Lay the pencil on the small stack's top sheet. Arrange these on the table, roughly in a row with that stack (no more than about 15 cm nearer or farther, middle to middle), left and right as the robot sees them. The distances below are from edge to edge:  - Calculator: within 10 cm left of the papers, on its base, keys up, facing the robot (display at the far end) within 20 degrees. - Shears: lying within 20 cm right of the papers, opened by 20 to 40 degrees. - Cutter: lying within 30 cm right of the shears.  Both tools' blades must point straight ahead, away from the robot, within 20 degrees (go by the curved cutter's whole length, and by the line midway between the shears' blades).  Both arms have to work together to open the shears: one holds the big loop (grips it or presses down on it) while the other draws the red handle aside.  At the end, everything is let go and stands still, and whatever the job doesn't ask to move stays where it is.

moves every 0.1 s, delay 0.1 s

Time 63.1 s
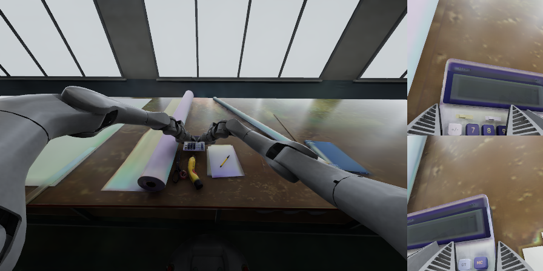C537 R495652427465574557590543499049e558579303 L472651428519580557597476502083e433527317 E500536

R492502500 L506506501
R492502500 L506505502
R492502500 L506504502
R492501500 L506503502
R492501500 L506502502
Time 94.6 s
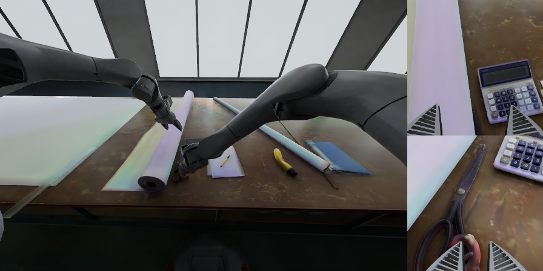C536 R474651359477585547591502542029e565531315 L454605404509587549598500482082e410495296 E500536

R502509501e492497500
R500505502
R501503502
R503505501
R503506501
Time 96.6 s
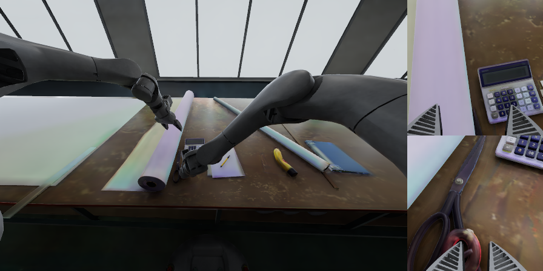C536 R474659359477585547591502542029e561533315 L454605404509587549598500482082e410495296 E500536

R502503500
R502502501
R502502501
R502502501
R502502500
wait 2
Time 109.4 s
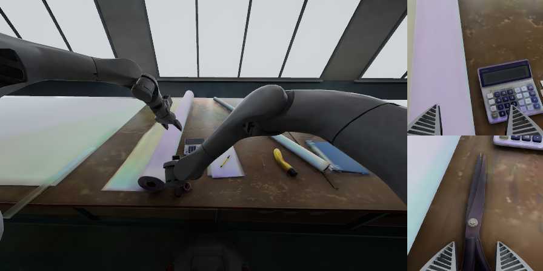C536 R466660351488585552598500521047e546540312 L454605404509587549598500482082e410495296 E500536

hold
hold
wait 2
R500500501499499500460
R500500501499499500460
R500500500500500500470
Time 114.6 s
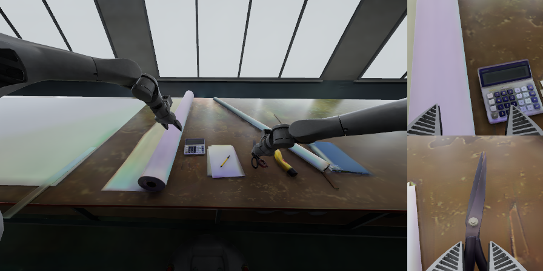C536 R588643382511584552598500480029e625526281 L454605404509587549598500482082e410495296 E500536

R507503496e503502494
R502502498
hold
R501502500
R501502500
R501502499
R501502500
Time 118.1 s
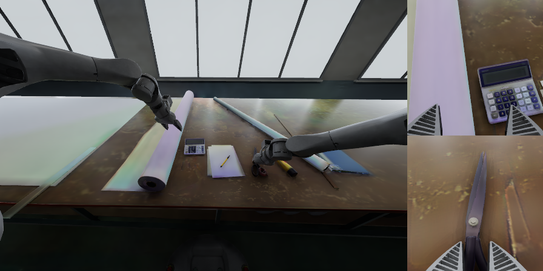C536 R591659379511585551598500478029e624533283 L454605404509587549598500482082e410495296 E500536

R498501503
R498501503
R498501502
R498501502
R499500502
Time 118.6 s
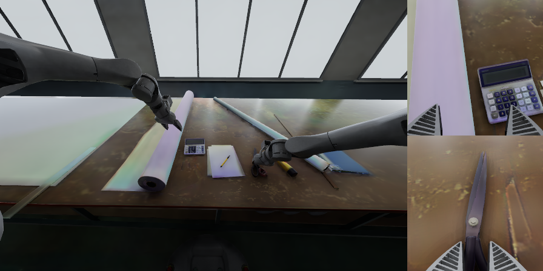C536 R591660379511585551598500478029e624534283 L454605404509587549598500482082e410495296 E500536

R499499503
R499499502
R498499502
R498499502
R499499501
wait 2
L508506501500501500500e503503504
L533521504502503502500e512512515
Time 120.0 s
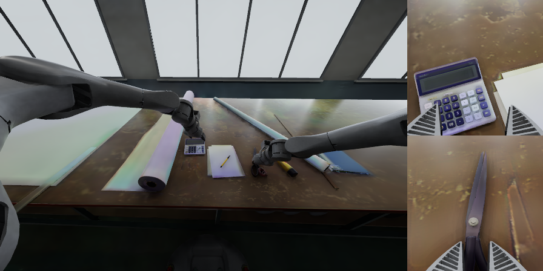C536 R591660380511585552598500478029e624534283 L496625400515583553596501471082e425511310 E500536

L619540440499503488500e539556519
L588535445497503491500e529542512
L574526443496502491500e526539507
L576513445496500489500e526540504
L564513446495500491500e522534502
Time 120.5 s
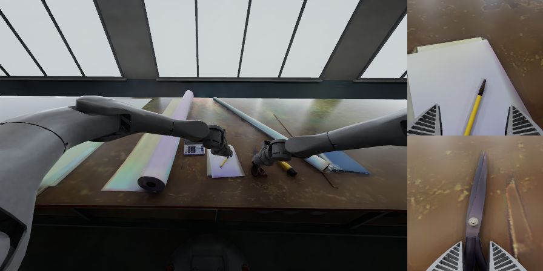C536 R591660380511585552598501478029e624534283 L539639376530581551594486468082e438529316 E500536

L526508474497500496500e510516500
L507502493
L502499500
hold
hold
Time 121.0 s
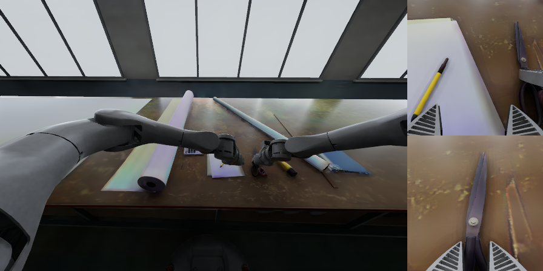C536 R591660380511585552598501478029e624534283 L550641366534581548593479468082e443537316 E500536

R500501500500500500514
R500501500500500500513
R500500501500500500512
hold
hold
hold
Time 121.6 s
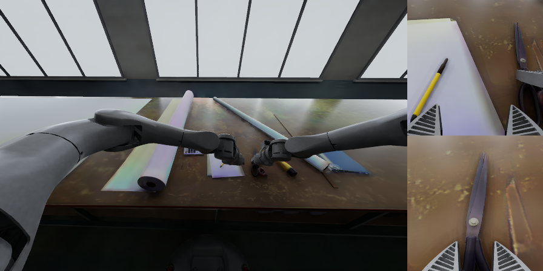C536 R591660380511585552598501478040e624534283 L550641366535581548593479468082e443537316 E500536

hold
R500495499500499500500
R501489497500498500500
R502486496500497500500
R503487496 Le508485502
R504492493500495501500 L505503500500500500488e515484502
R506498490500493501500 L511500504502500500488
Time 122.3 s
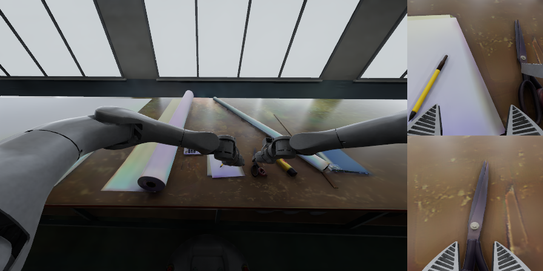C536 R591655379508585553598501483040e626531280 L551642366535581547592479468079e445535316 E500536

R507500488500493501500 L512506501501500501495
R506499489501493502500 L512509499
R506500490501494502500 L510510499e521491500
R505500492500495501496 L509510499499500500481e522489500
R504500492500495501500 L512504503500500500481
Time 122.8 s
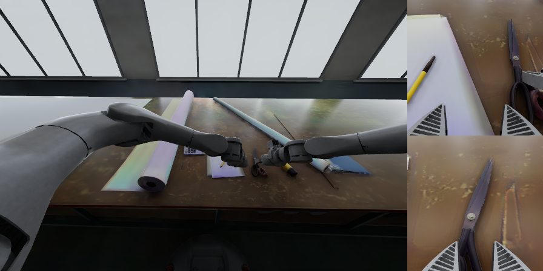C536 R594654375500584555600503495040e630530271 L557644365535581548592479468064e453533317 E500536

R505500492500495501500e506507483 L512505503500500501492
R506500492500495501500e506508482 L512508500
R506501492500496501500 L512510497
R506501492500496500500 L512510497e521495497
R505501493500495500500 L512510498e522494496
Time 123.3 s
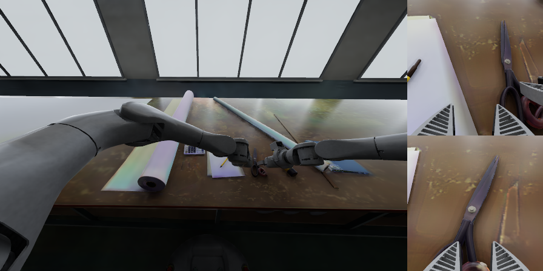C536 R595654371493583555600505505037e632532264 L564646366535581548592479468049e461533316 E500536

R504501495500496501500 L509503503
R505501494500497501500 L508505502501500500482
R505501492500496500500 L509508501501500500482
R505501492500496501500e502508484 L510510501500500501492e519499495
R505500493500496501500e502510484 L511509501e520498494
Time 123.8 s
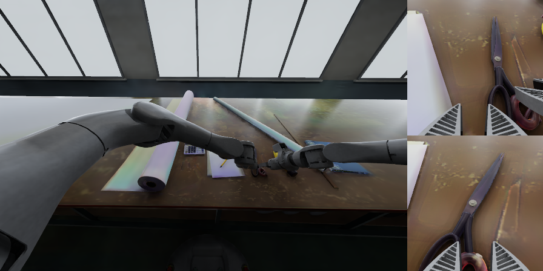C536 R596654369488583555599505513037e634533259 L570649366536580548592479467029e469533314 E500536

R505501493500496501500 L511505503
R504501494500496501500 L509506501
R505502494500497500500 L507509499
R504501494500497500500 L506509499
R503501494 L504507499
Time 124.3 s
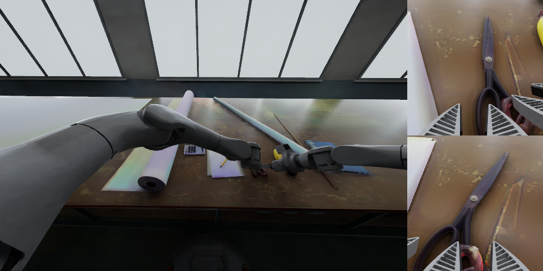C536 R598653366483582554598506520037e634536253 L576650366535580548592479468030e476534312 E500536

R503503495500499501500 L503508499500501500496
R502506496500498501500 L502509499
R502507496 L499510501
R502507496 L499509501
R501506495499498500500 L499509501
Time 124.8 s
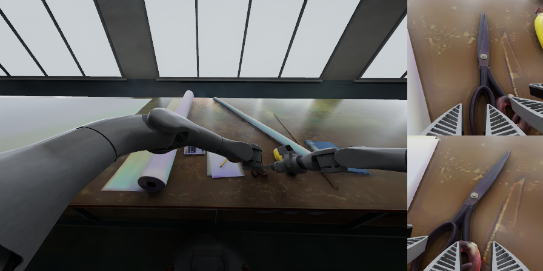C536 R599654365481582554597507523037e634537251 L579653366536580548592478467026e478536311 E500536

R502506495e500506496 L500508500
R502506496e500507496 L499508501
R502508493 L499507501
R501507493499499500500 L498507501
R500504496 L498506501
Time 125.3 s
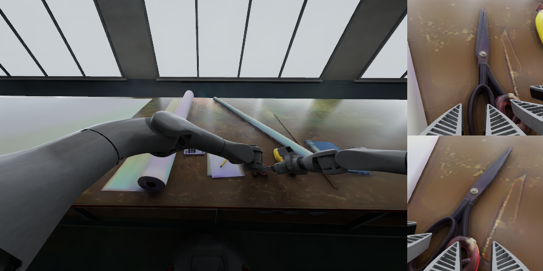C536 R599656365480582554597507525037e634539250 L580655366536580548592478467026e480538310 E500536

R501504497 L498506501
R501504497 L498506501
R501504498500499500500 L498506501
R501504498 L497505501
R501505498 L497505501
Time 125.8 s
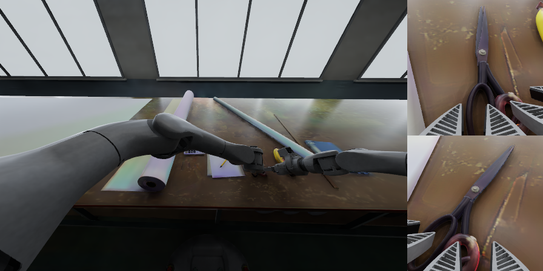C536 R600657364479582554596507526037e634539250 L581656366536580548592478467026e481539309 E500536

R500505498 L497506501
R500505498 L497506501
R500505498 L497505501
R500504498 L496505501e498506500
R500504499 L496506501e498506500
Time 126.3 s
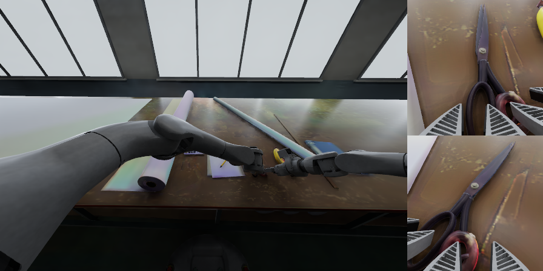C536 R600658364479582553596507527037e634539251 L581657366536580548592478467026e481540309 E500536

R500503499 L495507501
R499502499 L496504502
L497502502
L497502502
L497502502
L498502501
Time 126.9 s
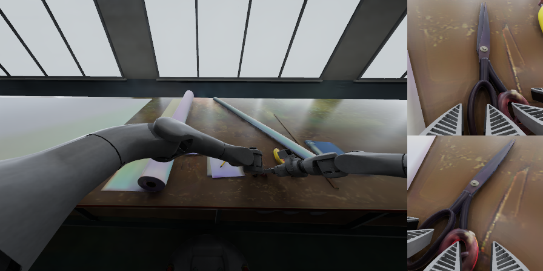C536 R600659363479582553596507527037e634539251 L580658366536580548592478467026e481541309 E500536

hold
hold
hold
L499500500500500500474
L499500500500500500474
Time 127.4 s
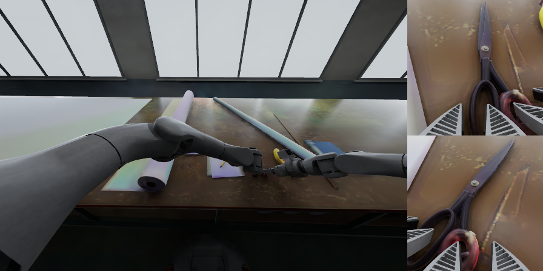C536 R600659363479582553596507527037e634539251 L580659366536580548592479467018e481541309 E500536

L500500500500500500491
L500500501500500500491
L500501500500500500491
L500501500
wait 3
R502500501
R504500501500499500500
R506500501500498500500
R508500502500497500500
R510500502500497500500
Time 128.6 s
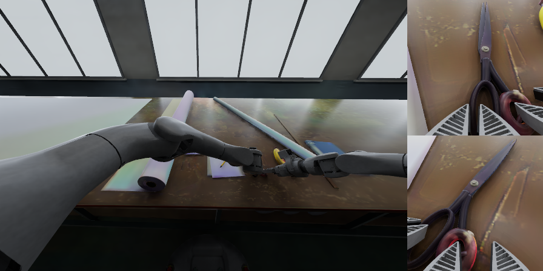C536 R601659363478582553596508528037e634539252 L580659366536580548592479467009e481541309 E500536

R512500503500496499500
R513500504500496499500
R513500504500496500500
R509500503
R509501503500497499500
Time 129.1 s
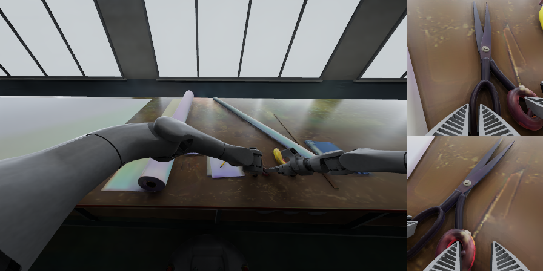C536 R605659365474582551594508534037e634538253 L580659366536580548592479467009e481541309 E500536

R508500504500497499500
R509500504501497499500
R508500504501497500500
R508501504500497500500
R508501503
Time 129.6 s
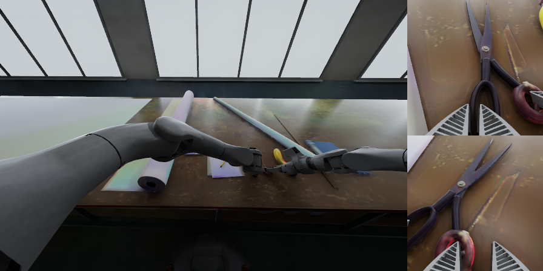C536 R609659366472581551592508538037e634537255 L580659366536580548592479467009e481541309 E500536

R507501502500498499500
R506500503
R506500504500498499500
R505500503500497500500
R504500502
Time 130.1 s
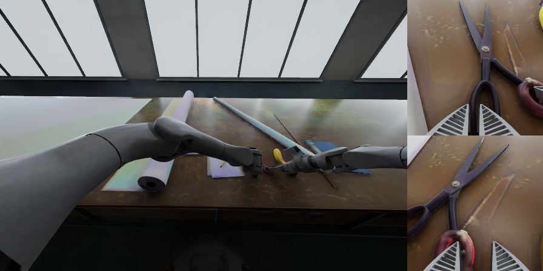C536 R611659368470582550591508541037e633537258 L580659366536580548592479467009e481541309 E500536

R505501502
R504501502500499499500
R503500502
R503500502500498500500
R503500502
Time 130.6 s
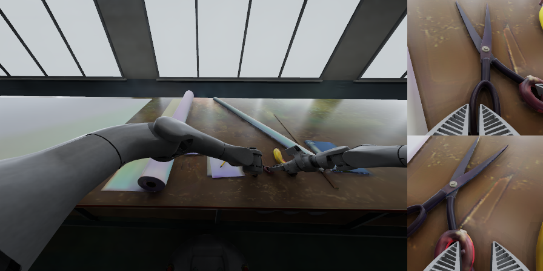C536 R612659369470582549590508543037e633537259 L580659366536580548592479467009e481541309 E500536

R504500501
R503500501
R503500502500499500500
R503500503
R504500502500499499500
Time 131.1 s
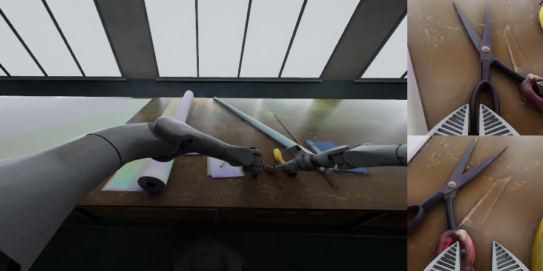C536 R614659369469582548589508545037e633537261 L580659366536580548592479467009e481541309 E500536

R503500502
R503500502500498500500
R503500502
R503500501
hold
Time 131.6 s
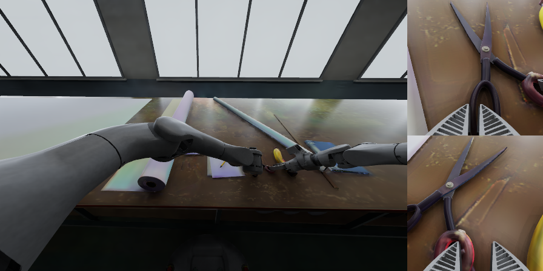C536 R615659370468582548588508546037e633537262 L580659366536580548592479467009e481541309 E500536

hold
hold
L500500500500500500518
L500500500500500500518
L500500500500500500515
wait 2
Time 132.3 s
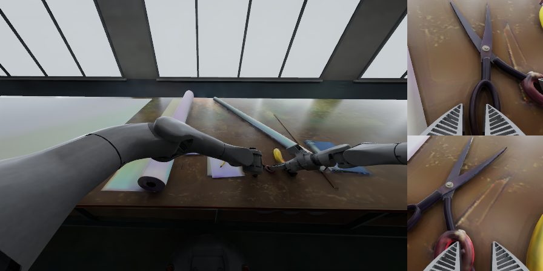C536 R615659370468582548588508546037e633537262 L580659366536580548592479467024e481541309 E500536

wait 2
R500495500 L500493501
R500489500 L500488500
R499485499 L500483501
R500488498 L500486502
R501488499500500500509 L499486502500500500517
R503488498499500500509 L497485501500500500517
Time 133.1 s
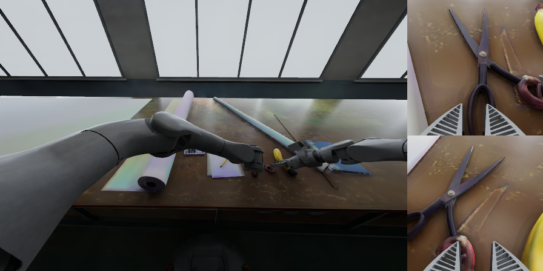C536 R615653371468582548588507547038e633535260 L580654366536580548592479466028e479538310 E500536

R503487499499501500505 L497483501500500500510
R503487499 L496483502
R503487498 L496483502
R502491499 L497489501
R502491499500500501510 L497489501500499500514
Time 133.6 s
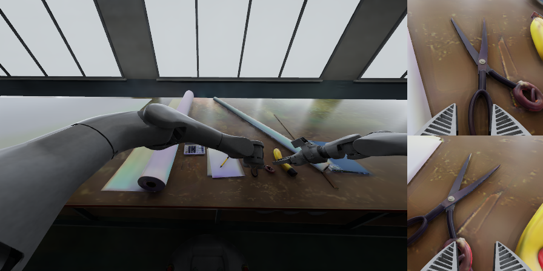C536 R617647371469582548588507546044e634534257 L578647366536580548592479466041e476533312 E500536

R504490497500500500510 L496486501500499500514
R506488498500500500506 L496483502500500499508e496482502
R502492499 L498488503e500484500
R501498499 L500493505
R501503497 L501497502
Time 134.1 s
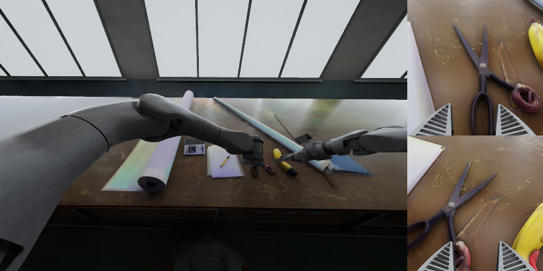C536 R618641371468581549588507547053e634534255 L576642366536580548592479466053e474528312 E500536

R500503497
R500503497
R500503497
R500502498
hold
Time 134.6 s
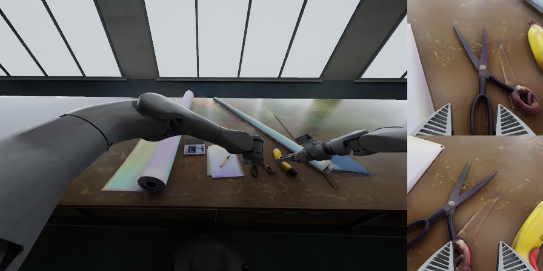C536 R618642371468582548588507547053e634534255 L576642366536580548592479466053e474527312 E500536

hold
hold
hold
hold
hold
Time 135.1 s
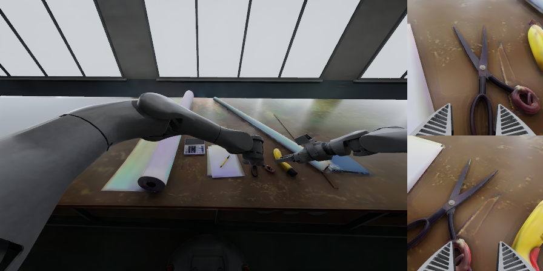C536 R618642370468582548588507547053e634534255 L577642366536580548592479466053e474527312 E500536

hold
hold
hold
hold
hold
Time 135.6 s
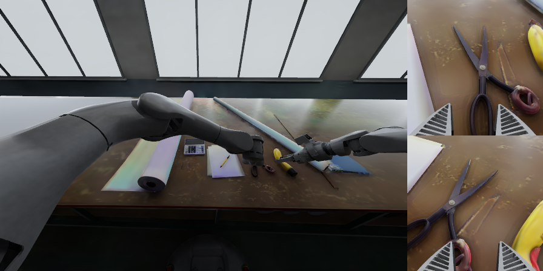C536 R618642370468582548588507547053e634534255 L577642366536580548592479466053e474527312 E500536

hold
hold
hold
hold
hold
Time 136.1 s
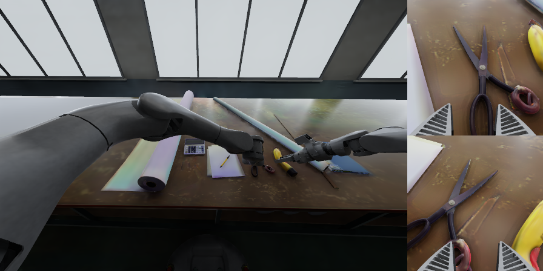C536 R618642370468582548588507547053e634534255 L577642366536580548592479466053e474527312 E500536

done
